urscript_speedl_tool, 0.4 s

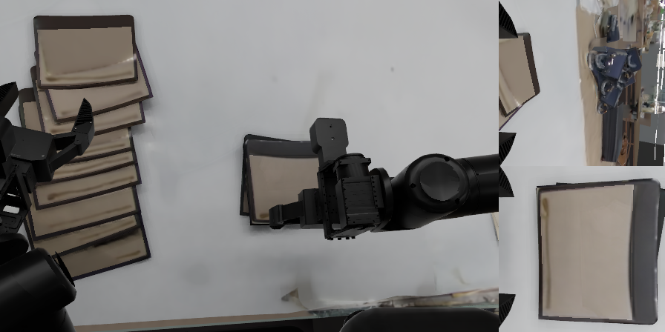R 247 787 150, -1 100 1, 100 1 7, 94. L -161 667 311, 18 29 94, 98 -3 -18, 94. Camera 863, 18 94 30, 98 -19 0

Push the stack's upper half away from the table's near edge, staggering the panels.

speedl(in_tool([-0.017, 0.000, -0.001, 0.00, 0.00, 0.00]), a=5) # right
rq_move(0) # right
speedl(in_tool([0.000, 0.000, 0.000, 0.00, 0.00, 0.00]), a=5) # left
rq_move(0) # left
